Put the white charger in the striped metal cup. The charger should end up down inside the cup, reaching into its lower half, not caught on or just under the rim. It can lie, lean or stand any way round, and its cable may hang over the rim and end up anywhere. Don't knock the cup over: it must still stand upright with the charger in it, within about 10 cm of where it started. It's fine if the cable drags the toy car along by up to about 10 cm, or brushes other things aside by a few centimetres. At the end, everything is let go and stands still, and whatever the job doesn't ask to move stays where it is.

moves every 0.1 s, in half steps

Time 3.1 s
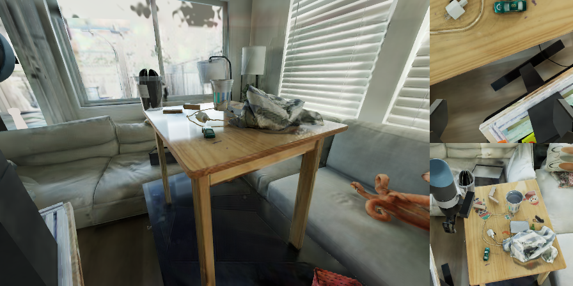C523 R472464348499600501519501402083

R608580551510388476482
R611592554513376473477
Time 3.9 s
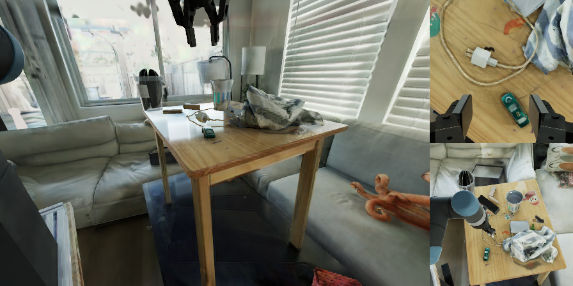C523 R497486360507597524595501470045

R550618535533364496488
R536620530535366501491
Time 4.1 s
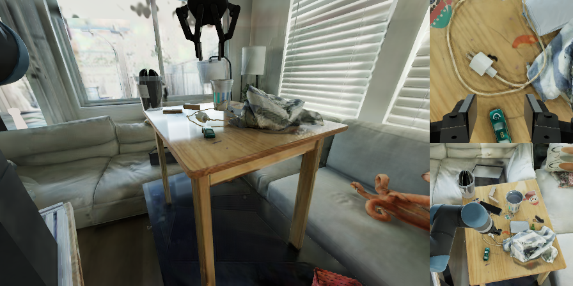C523 R500493362500595531600501498038

R529622528534366506495
R518616523532372510500
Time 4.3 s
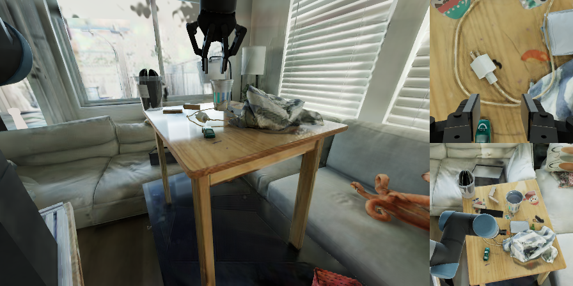C523 R502500364489593535596501527034

R509612518529378514500
R503592511524402512500
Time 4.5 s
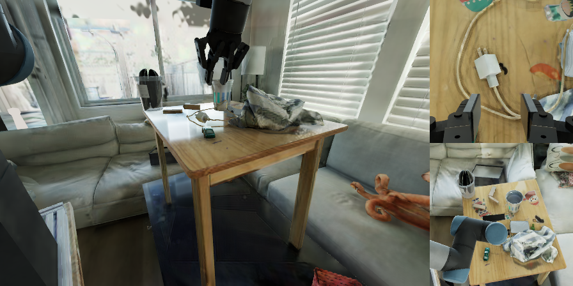C523 R503507365478590536586501551034

R498574508519422512500
R496550505512448508500
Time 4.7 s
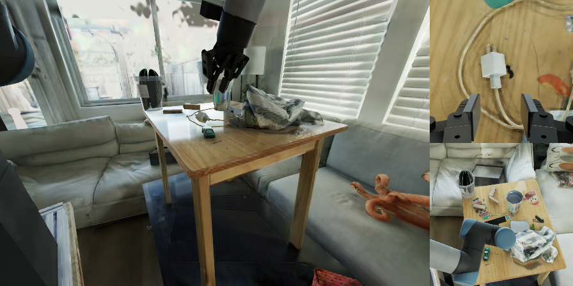C523 R503511366469588535576500565034

R495532503508468507500
R496518501505484504500
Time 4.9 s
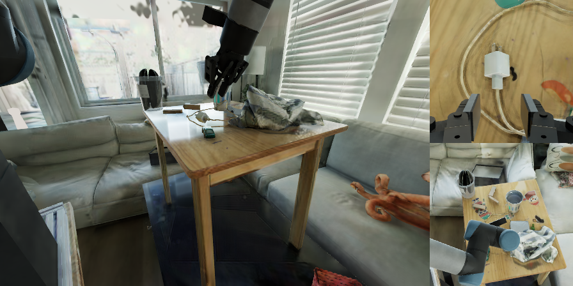C523 R503513366465587535570500571034

R496510501501492503500
R497506501
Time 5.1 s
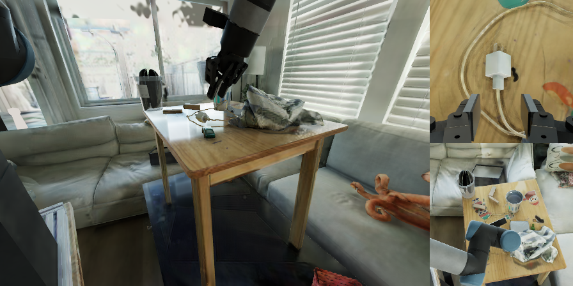C523 R503514366464587534569500573034

R497504501
hold
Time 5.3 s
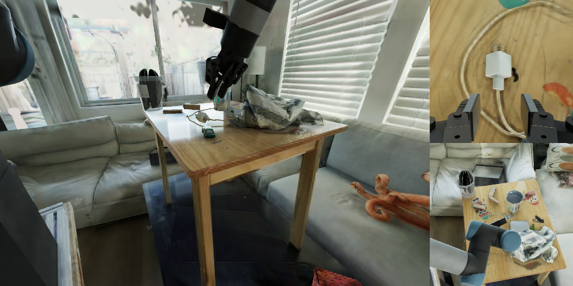C523 R503514366464587534569500573034

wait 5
R495514503
R489530507
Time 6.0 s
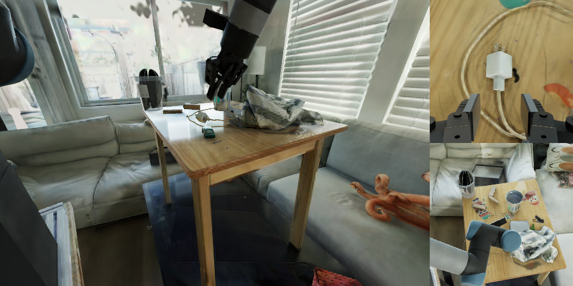C523 R503515366463587534568500573034

R479560514
R471584520
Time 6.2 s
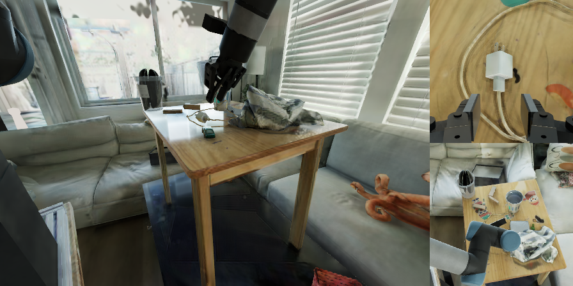C523 R502518367464587534568500573034

R469590524
R469590524
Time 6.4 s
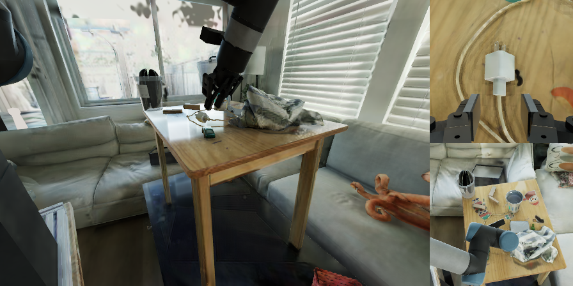C523 R500523368464587534568500573034

R475574519
R480560517
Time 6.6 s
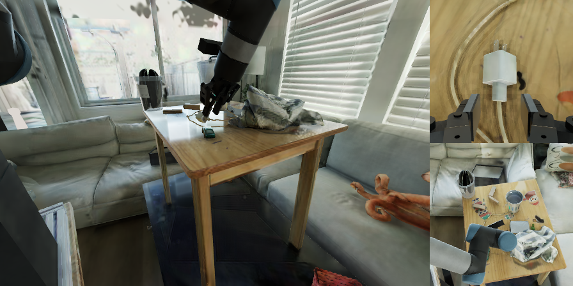C523 R499528369464587534568500573034

R486540510502500501490
R489526507502500501490
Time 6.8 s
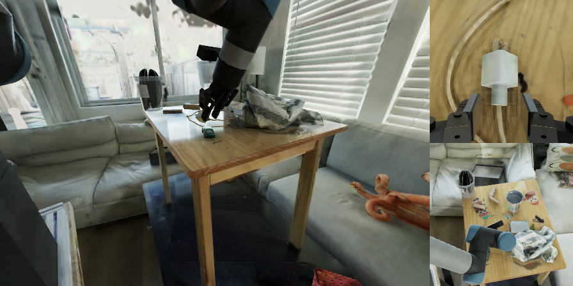C523 R498531370464587534568500573034

R492514504502500501466
R495508503502500501466
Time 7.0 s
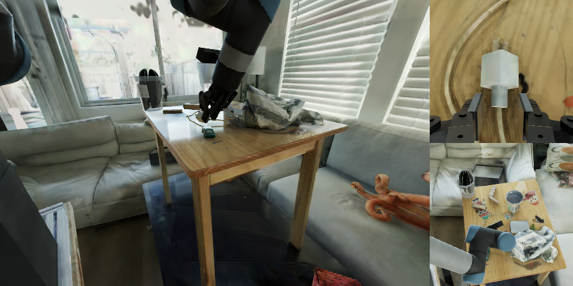C523 R497532370464587534568500573026

R496504501499500502472
R497500501499500502476
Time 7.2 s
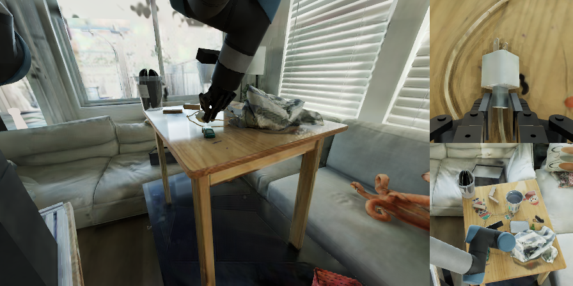C523 R497532370464587534568500573014

R497500501500500500485
R498500499500500500487
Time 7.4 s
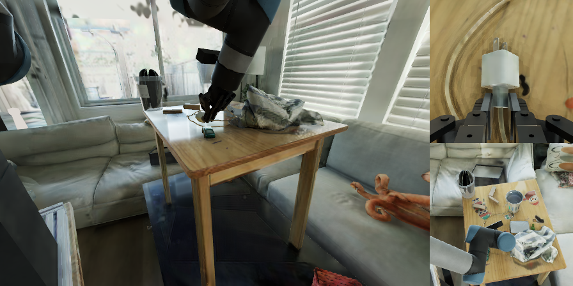C523 R497532370463587534568500573013

R500500500500500500488
R500500500500500500488
R500482500
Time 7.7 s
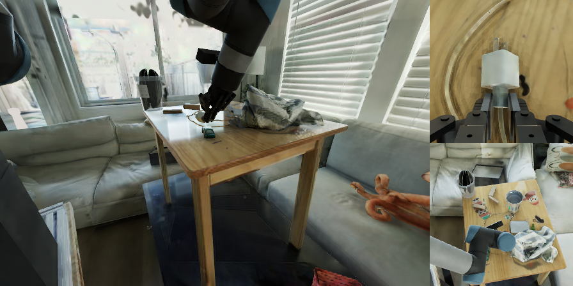C523 R497532370463587534568500573013

R500466500
R501420504499502497490
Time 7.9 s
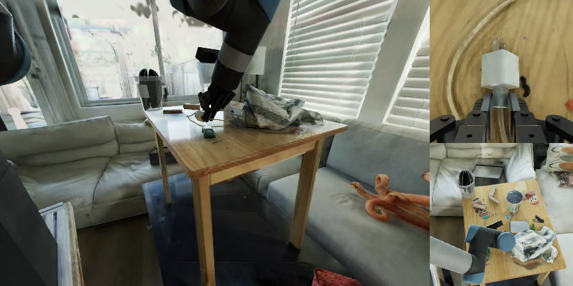C523 R497531370463586534568501573013

R505380510495504494490
R511338525485510483490
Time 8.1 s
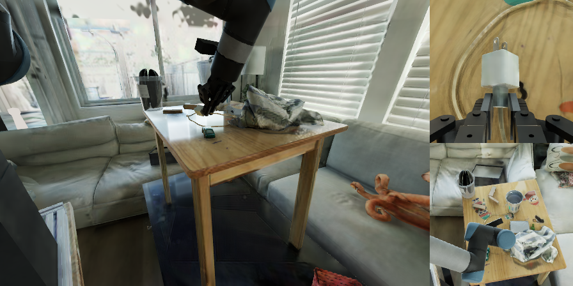C523 R497525371464587534569501572013

R515308538471518472490
R523300566451528455490
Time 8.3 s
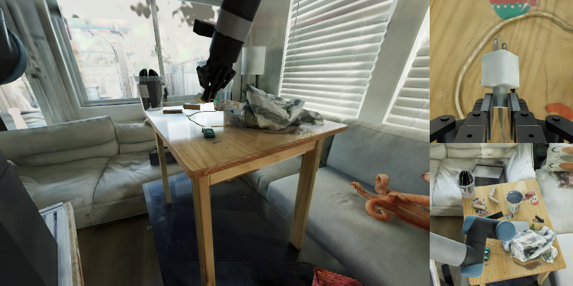C523 R498514373469590530571501570013

R528300591433538441490
R536322623417546432490
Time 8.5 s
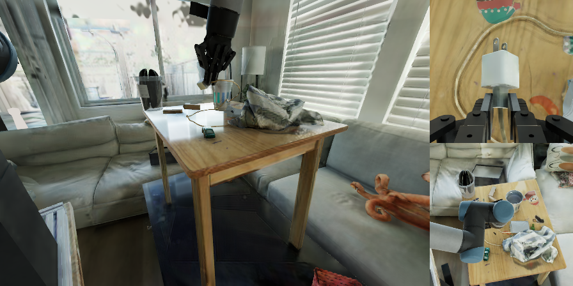C523 R499503378480596518576503565013

R541342647406550426490
R547376675405550430490
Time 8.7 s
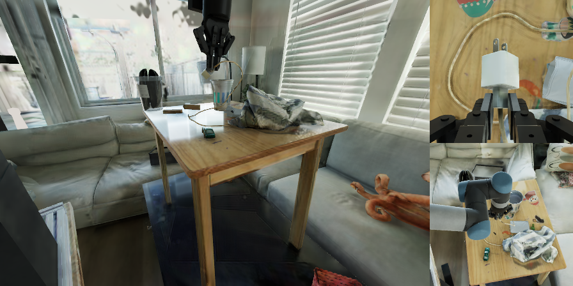C523 R501494386495600500582505556013

R551406697405548434490
R548440704422538448490
